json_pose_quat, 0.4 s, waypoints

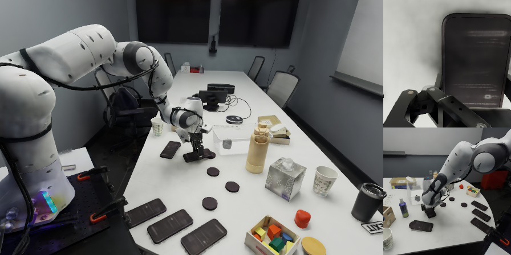R 678 177 13, 10 -2 -99, 25 97 0, 77. Camera 83 -608 653, 52 74 -43, 83 -56 3
{"arm": {"position": [0.678, 0.177, 0.013], "rotation": [0.052, 0.128, 0.990, -0.006], "gripper": 0.077}}

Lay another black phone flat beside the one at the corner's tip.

{"arm": {"position": [0.649, 0.167, 0.058], "rotation": [0.046, 0.121, 0.992, -0.006], "gripper": 0.037}}
